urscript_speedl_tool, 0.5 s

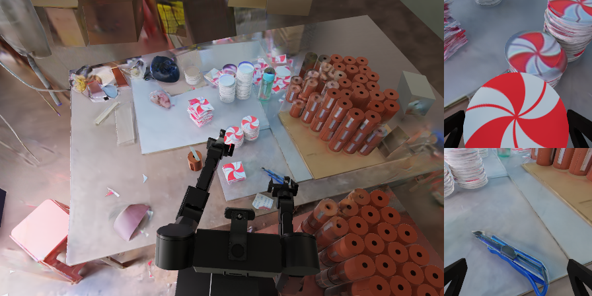R 328 1283 598, 8 37 92, 100 0 -8, 99. L 24 1247 801, 24 61 76, 95 1 -31, 97. Camera 1384, 1 85 53, 100 -2 0

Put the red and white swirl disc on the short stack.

speedl(in_tool([0.000, 0.000, 0.000, 0.00, 0.00, 0.00]), a=5) # right
rq_move(2) # right
speedl(in_tool([0.011, 0.020, 0.025, -0.05, 0.01, 0.02]), a=5) # left
rq_move(51) # left
